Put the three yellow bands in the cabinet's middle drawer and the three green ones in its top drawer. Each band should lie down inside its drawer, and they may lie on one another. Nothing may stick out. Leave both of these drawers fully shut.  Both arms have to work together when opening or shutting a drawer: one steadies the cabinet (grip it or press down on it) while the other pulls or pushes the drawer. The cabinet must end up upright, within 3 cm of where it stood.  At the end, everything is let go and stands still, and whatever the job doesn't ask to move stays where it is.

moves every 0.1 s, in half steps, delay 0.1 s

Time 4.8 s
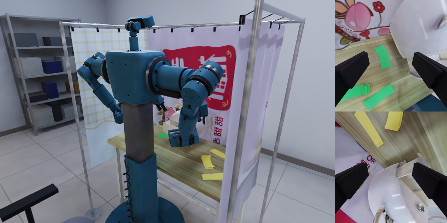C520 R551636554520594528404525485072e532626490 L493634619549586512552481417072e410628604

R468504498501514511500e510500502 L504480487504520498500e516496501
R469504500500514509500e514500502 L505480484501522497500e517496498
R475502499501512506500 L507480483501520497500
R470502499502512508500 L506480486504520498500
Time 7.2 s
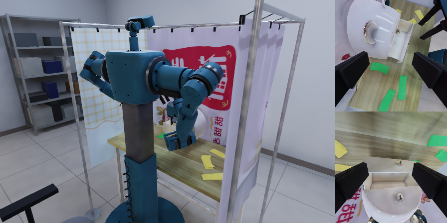C520 R517639556499595531414483548072e528626489 L500612602548584475461496408072e427612620

R487498500500506504500e527498509 L507492492500510500500
R487492504500508504500 L511488486501516497500
R477486507502514508500 L513482478504526498500
R477486507502514508500 L513482480504524498500
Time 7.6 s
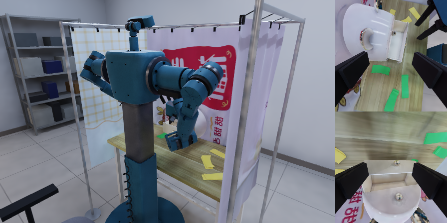C520 R513638557497595532419479554072e529625490 L501610599545585471449497414072e429610621

R479486506502512508500e516492514 L512484483504520498500
R487490504501508506500e522494513 L509490487502516499500
R492494502501504502500 L507492492501510497500e501486515
R495498498 L504494496e496490515
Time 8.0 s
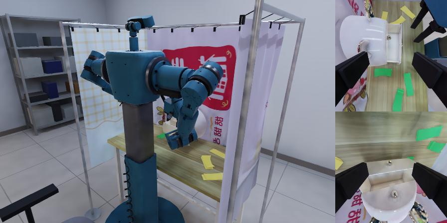C520 R509635559494594533425473561072e529624492 L503607596541585467437500422072e433606623

R496500497e508498503
Re511498504
hold
R496500497
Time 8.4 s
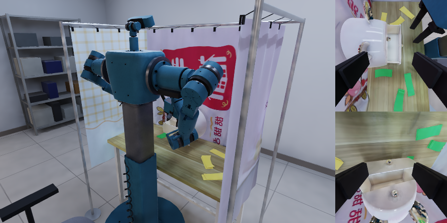C520 R509635559494594534426473562072e531624493 L504607596541585467436500423072e433605624

R496500497
hold
hold
hold
R501508502503500505471 L508504507500500500485
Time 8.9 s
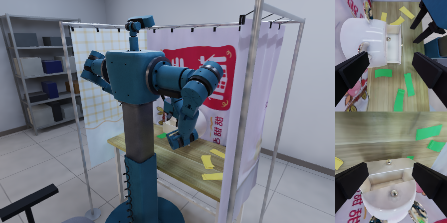C520 R509635559494594534426473561072e531624493 L504607596541585467436500423072e433605624

R502518504506500508471 L514508515500500500485
R504522503505500506483 L516510519499500503494
R502520504505500506495e546512477 L518508518
R502520504506500508500e553512476 L519506520
